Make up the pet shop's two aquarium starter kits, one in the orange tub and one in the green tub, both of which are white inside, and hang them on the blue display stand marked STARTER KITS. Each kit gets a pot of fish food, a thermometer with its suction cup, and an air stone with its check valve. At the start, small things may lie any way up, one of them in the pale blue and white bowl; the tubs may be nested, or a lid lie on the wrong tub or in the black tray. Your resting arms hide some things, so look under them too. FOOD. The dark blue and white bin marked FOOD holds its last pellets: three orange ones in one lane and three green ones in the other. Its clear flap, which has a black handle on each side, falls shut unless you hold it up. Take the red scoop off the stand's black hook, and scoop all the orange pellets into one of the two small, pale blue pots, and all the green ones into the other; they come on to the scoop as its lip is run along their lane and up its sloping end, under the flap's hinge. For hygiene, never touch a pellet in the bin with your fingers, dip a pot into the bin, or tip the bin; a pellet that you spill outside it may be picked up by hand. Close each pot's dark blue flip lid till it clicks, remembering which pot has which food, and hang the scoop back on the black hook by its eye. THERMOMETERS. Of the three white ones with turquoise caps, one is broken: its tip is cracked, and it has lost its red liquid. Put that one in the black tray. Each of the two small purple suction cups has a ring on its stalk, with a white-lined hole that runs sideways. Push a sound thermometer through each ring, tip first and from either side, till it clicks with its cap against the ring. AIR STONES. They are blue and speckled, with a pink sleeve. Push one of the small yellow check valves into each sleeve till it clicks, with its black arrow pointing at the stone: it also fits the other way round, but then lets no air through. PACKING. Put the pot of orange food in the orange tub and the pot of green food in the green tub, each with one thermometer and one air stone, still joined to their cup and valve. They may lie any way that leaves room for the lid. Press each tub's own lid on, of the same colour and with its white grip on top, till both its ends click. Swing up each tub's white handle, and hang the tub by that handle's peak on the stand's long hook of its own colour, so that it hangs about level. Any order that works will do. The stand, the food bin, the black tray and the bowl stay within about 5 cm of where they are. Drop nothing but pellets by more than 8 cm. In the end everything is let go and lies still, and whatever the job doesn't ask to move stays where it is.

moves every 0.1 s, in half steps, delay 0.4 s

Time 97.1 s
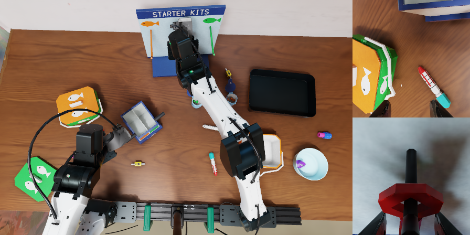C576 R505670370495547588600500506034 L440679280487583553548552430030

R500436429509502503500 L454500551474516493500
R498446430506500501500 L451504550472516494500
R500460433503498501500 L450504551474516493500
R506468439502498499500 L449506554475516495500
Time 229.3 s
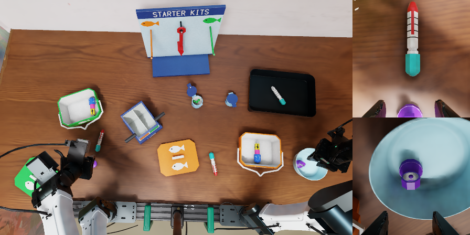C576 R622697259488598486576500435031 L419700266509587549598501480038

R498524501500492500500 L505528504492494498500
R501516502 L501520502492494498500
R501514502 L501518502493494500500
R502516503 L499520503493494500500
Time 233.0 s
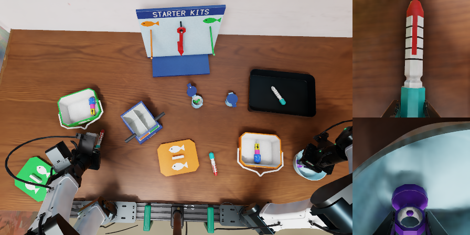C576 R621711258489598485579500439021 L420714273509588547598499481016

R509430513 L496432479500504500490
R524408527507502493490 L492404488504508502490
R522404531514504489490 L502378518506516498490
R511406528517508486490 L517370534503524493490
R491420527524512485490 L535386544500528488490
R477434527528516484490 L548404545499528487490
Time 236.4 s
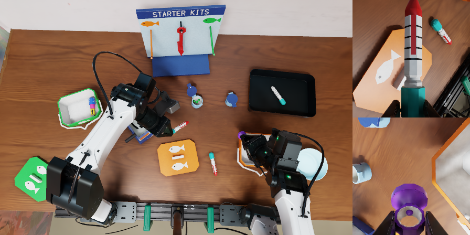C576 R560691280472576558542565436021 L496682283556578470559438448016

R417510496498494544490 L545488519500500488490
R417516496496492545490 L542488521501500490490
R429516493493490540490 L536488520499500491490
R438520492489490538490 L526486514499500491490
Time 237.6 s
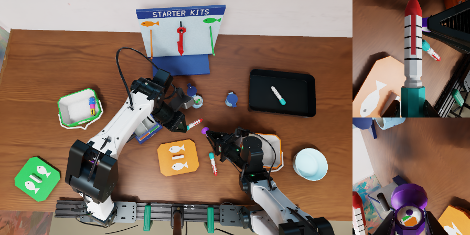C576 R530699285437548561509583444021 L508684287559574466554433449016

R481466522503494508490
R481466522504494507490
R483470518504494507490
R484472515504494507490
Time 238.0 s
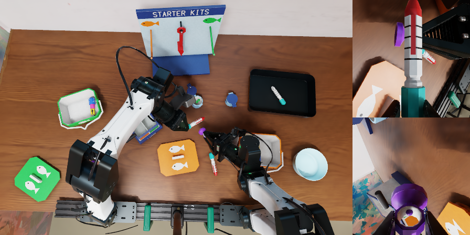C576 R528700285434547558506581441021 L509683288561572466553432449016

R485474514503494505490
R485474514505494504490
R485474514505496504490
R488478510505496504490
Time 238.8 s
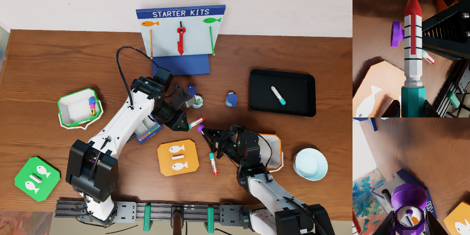C576 R526698288432546557505581442021 L509683288561572466553432449016

R498494501
R500496500
R501496502
hold
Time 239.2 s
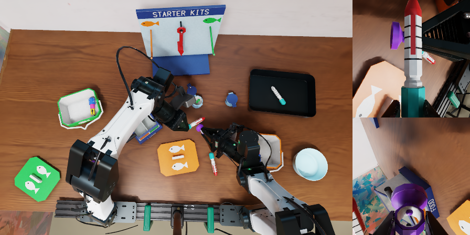C576 R525697288431545557505581442021 L509683288561572466552432449016

hold
R516498518 L504500502
R532498534 L509502503499500503490
R537496547 L512504504
R535502544 L511506502
R526502533 L506506501498498504490
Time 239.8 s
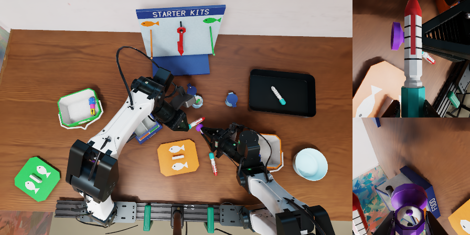C576 R525696288431544557505582442021 L509683288561572466552432449016

R517498527 L501504502
R510498522
R507496522 L497504499
R507494522 L496506498
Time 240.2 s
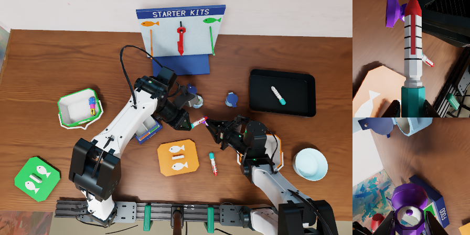C576 R530694296431544558503582442021 L511683288560572465552432449016

R503490519 L498506497
R499486520 L498506497
R497484518507500500490 L497506495
R494484516507500500490 L497506495
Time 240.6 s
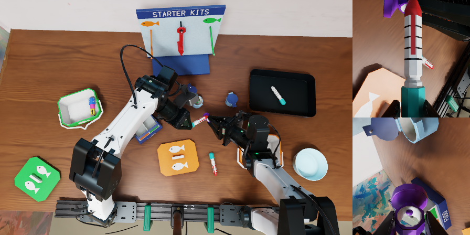C576 R531693298431545556504580441021 L512683289561572466553432450016

R493484514507500500490 L497506495
R493484514507500500490 L498506497
R494482513507500500490 L498506497
R494482513507500500490 L500506496
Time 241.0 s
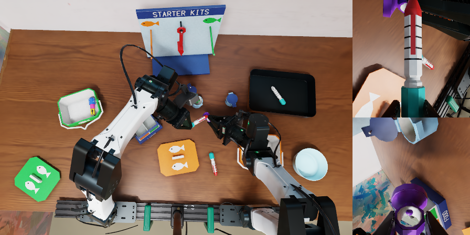C576 R531693298431546556505580440021 L512683289561572467553432450016

R494482513509500499490 L500506496
R494482513509500499490 L500506496
R494482513507498500490 L500504496
R496482512508498502490 L500504496
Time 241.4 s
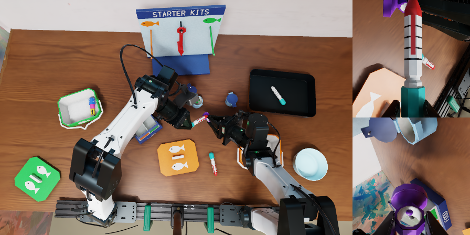C576 R531693299431546556504579439021 L511683290560573467554432449016

R496482512508498502490 L500504496
R496482512508498502490 L500504496
R497484509506498501490 L500504496
R495486508 L500504496
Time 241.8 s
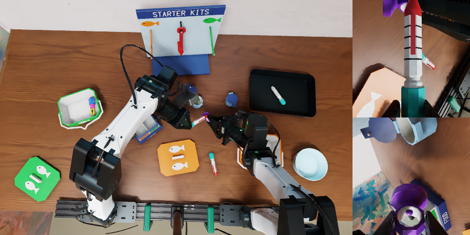C576 R531694299432547556505579439021 L511683290560573467554433449016

R496488505 L498506494
R497492502 L498506494
R497496499 L498506494
R496498498 L498506494
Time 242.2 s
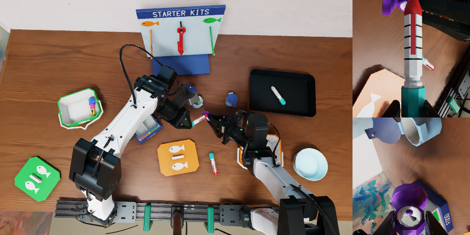C576 R531693299432546557505580441021 L511683290561572467553432449016

R498500497 L498506494
R498500497 L498506494
R498500497 L498508494
R498500497 L500510496
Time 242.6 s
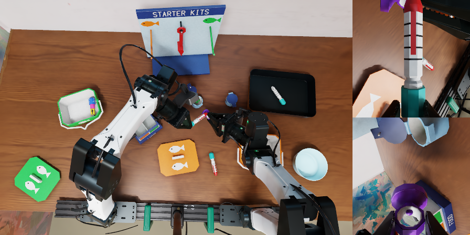C576 R531691301432545557505581442021 L512682290561572467553432450016

R498500497 L500510496498504504490
R498500497 L500512496
R498500497 L501512497
L501510497
L502510499
L502510499
L502510499
L502510499
L502508499
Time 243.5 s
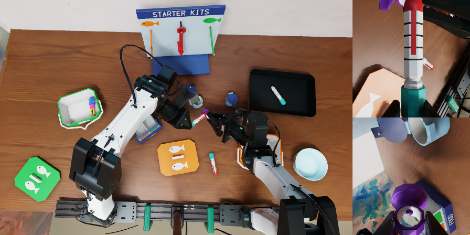C576 R531691301432545557505581442021 L511683290561572466553432450016

L502508499
R497500495 L503510501
R495500496 L506510501
R493498493 L507512503
R489498490 L509514503
R484496486 L513514506
R478494484 L517514508
R473492477 L523514509
R467492471501494502490 L525516510
R464494466499492503490 L528516510
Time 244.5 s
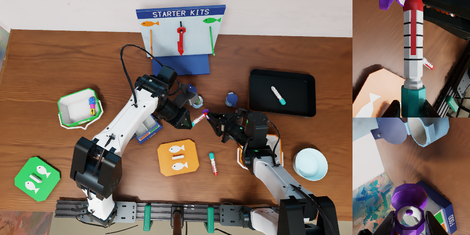C576 R531691301432545558504581441021 L512683290561572466553431450016

R464496462499488506490 L531516508
R473506462495492503490 L533510510
R476508463497492502490 L527508513
R473506462497490502490 L526506514
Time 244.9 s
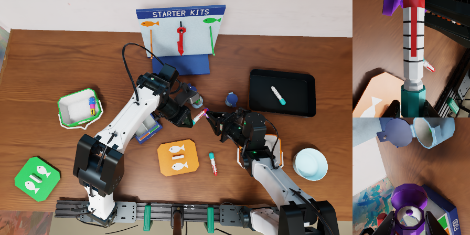C576 R529689301435545561504582443021 L513684291560572465553431451016

R471506459497488502490 L525508513
R471504459497486502490 L523508514
R470504457498484504490 L524510511
R471502459498484504490 L522512512
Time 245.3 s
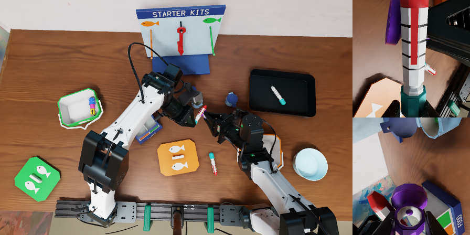C576 R527688300435545562503582443021 L515686292560572464553431450016

R471502459499484506490 L519514511
R471500462499482506490 L515514512
R471500462499482506490 L512514511
R470500465499482506490 L512514511
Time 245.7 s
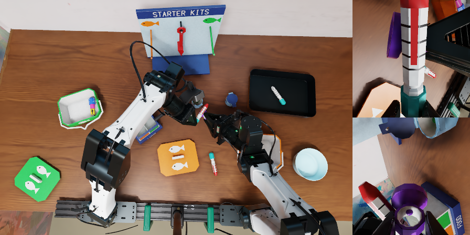C576 R527688299437546563502582442021 L516686293560572464553431450016

R470500465499482506490 L511514510
R470500465500482504490 L511514510
R470500465500482504490 L511514510
R470500465500480504490 L511514510
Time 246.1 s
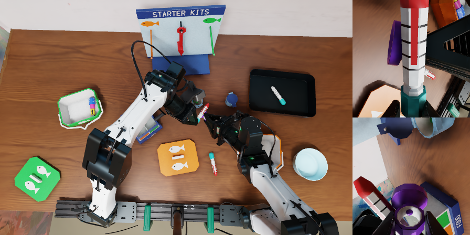C576 R527688299438546563502581442021 L517686294560571464552431450016

R470500465499480506490 L511514510
R470500465499480506490 L511514510
R471500466500480504490 L511514510
R471498466502480506490 L511512510
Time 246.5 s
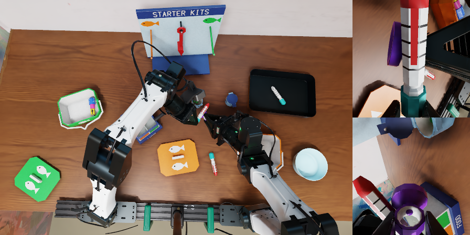C576 R527688299438547563502581442021 L517686294560571464552431450016

R471498466502480506490 L509512511
R476500470500480504490 L503506505
R482502476500480504490 L497498502
R489502483502480506490 L486490497
R497502492502482506490 L479480492
R504506500502484503490 L469472489
R514508510501488502490 L465468489507498500490
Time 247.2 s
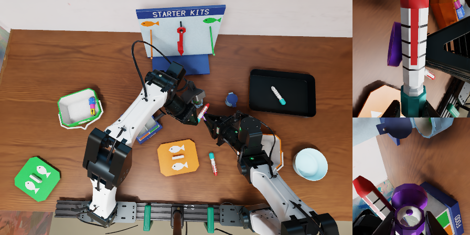C576 R527688299438547563502581441021 L517686294560571464552431450016

R522510519 L464464492509498499490
R532516524 L467462493508500502490
R530522521509502487490 L460462483505494492490
R524526515514500481490 L456460471504490483490
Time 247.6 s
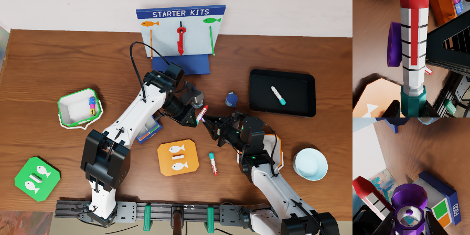C576 R526688297432544558503581441021 L516685292560571462553430452016

R519524514523498476490 L449450457502484473490
R518526513527496471490 L445442455499480465490
R519540504516498473490 L457436470502480466490
R517544501517496470490 L463426472503480460490
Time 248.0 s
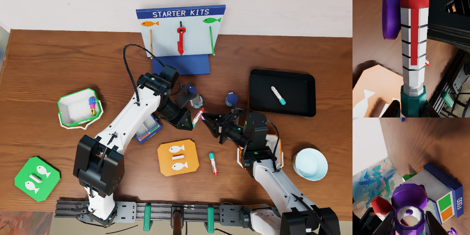C576 R525684298425539554506584447021 L511682287560570462552429453016

R513540501523494469490 L463424464502478456490
R514542500516498473490 L471432473504482462490
R512542500519498474490 L468430473505482459490
R512542500520496473490 L464430466502480456490
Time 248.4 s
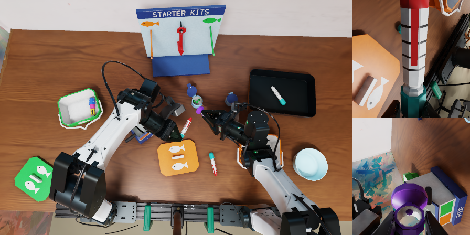C576 R524680300424535555515592463021 L502681278570562464549422462016

R513546499514498474490 L466436472504482462490
R512548497518496472490 L473434477510484463490
R509544499523496469490 L473438477510486463490
R506542498529494467490 L475442487508486469490
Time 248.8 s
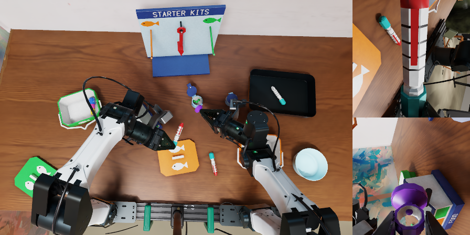C576 R523678301423532555524595478021 L497677272580551468542415469016

R507542500531492466490 L484446508515488471490
R508542502532492465490 L493450526516492478490
R507542500532492465490 L497454535515494483490
R507540503533494467490 L498460534516496488490
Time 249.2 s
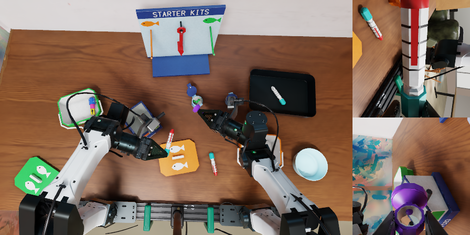C576 R521676300421529554534594499021 L490672264589537474532408478016

R507542503533496467490 L498462534517496489490
R508542505533496467490 L497464525517496489490
R507546503532496468490 L497466525517494489490
R506546506533496467490 L496468524515494490490
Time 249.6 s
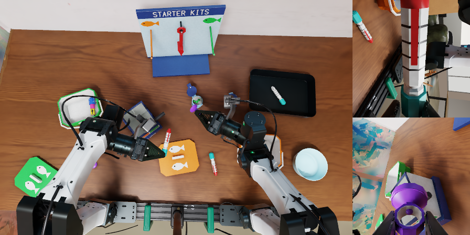C576 R518673300419526553543587524021 L489669265592531476526406479016

R506548506533496467490 L496468524513494491490
R512554507518502472490 L497470518513496491490
R510554508516502473490 L499478510510498494490
R508552509520502473490 L499486503507498496490
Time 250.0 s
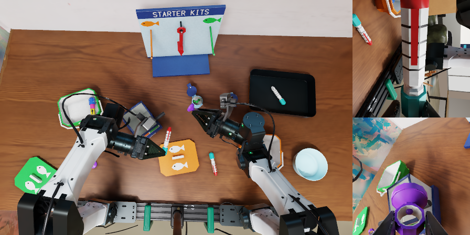C576 R515670299417521552549573548021 L490669266592530476525406478016

R511552510515504476490 L498490501
R511554510517504475490 L500494500
R509552511520502475490
R510554512515504476490
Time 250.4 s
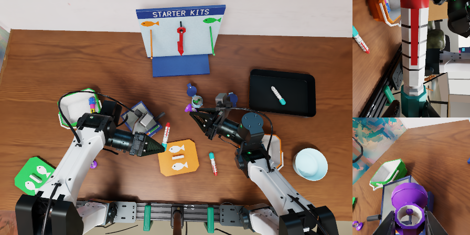C576 R513668298416519550551557565021 L489666268594528479523406476016

R515558512504508481490
R518560513495512484490
R519560511488512489490
R520560513486514490490
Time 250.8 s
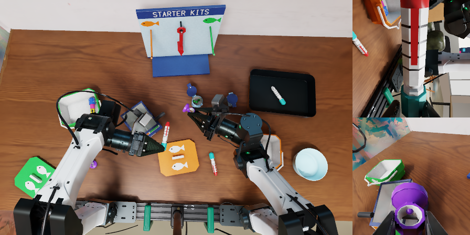C576 R512666298414517549551541576021 L489665268594527480522406473016

R520560513485514491490
R519554511486514493490
R517540508488512493490
R514530503492510495490
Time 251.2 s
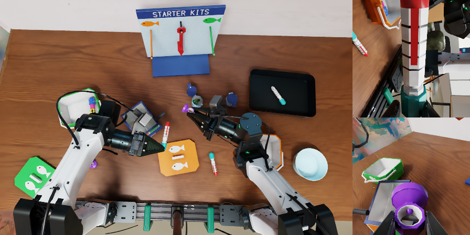C576 R511667298414517548551534579021 L489665268594527480522406473016

R509522499493506497490
R506516498
R504506500
R503504498
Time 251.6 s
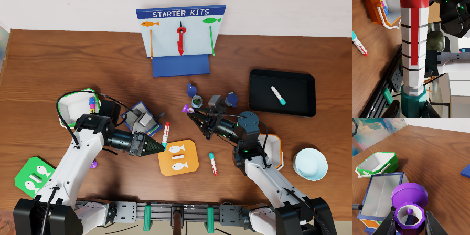C576 R512671299416521550554536576021 L489665268594527480522406474016

hold
hold
R494496499516496495490
R490490499530490488490
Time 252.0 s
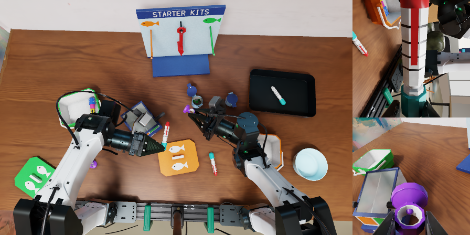C576 R512673299417523551556537575021 L489665268594527480522406474016

R486486500541486483490
R480482499546484480490
R478478500551482479490
R475476497555482479490
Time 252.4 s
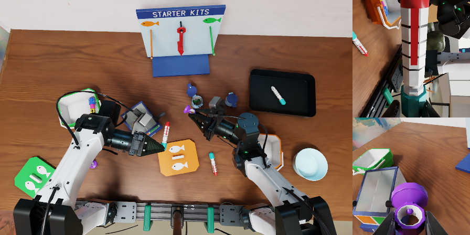C576 R513674299417523551556534576021 L489665268594527480522406474016

R472472497555480479490
R469472496555480479490
R470470498556480480490
R468466499559480481490
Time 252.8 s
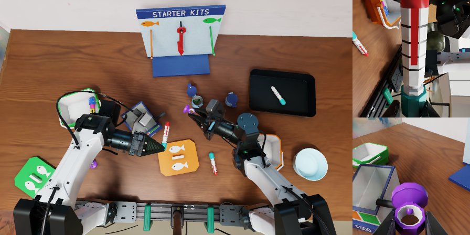C576 R512673299417521551554513583021 L489665268594527480522406474016

R468466499559480481490
R468464499559480481490
R468462499559480481490
R467458500560478483490
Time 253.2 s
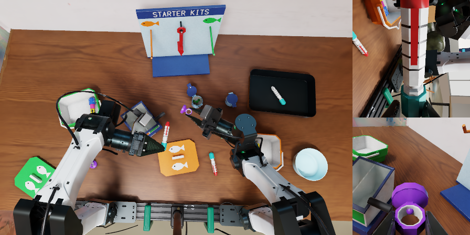C576 R510672298415518550548486587021 L489665268594527480522406474016

R466456498562478482490
R466458498562480482490
R466458498563480483490
R466458498561480484490
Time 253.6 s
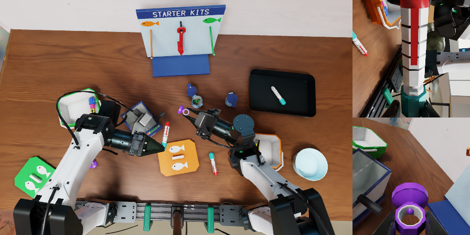C576 R507671298414515548539460583021 L489665268594527480522406474016

R467460497560482486490
R467458497558482487490
R467460497560482486490
R467460497560482486490
